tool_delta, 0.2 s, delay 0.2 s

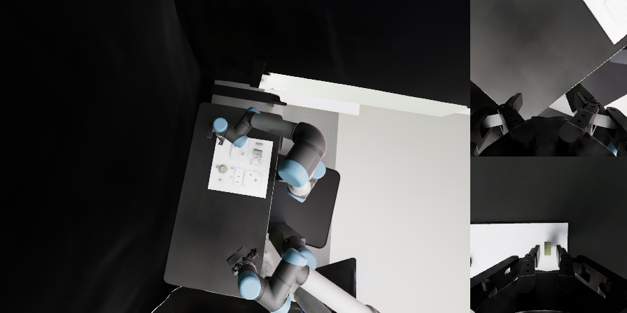R -77 1240 307, -1 100 0, 18 0 98, 28. L 52 1001 -349, 1 100 -2, 78 1 62, 85. Camera 1293, 0 99 15, 100 0 0

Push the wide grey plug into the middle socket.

R499499514500500500501
